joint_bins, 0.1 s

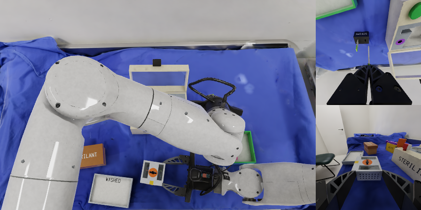R joints -31 -29 -41 -113 33 -30 -6, 189 -3 46, 16 95 -28, 99 -17 0, 60. L joints -5 -97 25 -98 41 19 -73, 415 -158 147, 69 -13 -71, 19 98 0, 3. Camera 115 21 825, 37 0 -93, -1 -100 0

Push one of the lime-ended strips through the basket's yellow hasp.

128 128 128 128 128 128 128 54 126 130 127 127 122 127 128 0
